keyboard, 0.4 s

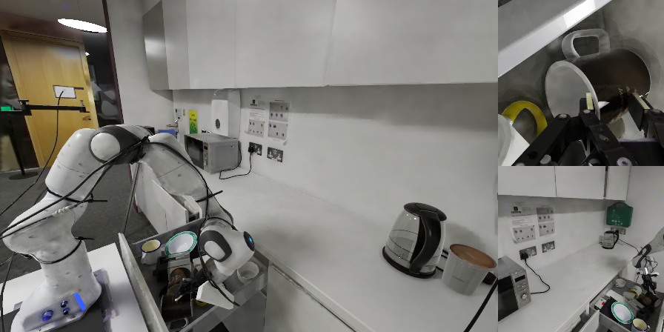R -212 686 543, -68 73 -4, -69 -66 -29, 42. Camera 571, 1 31 95, 100 -4 0

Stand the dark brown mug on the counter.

> a24 r47 s6 j1 x42
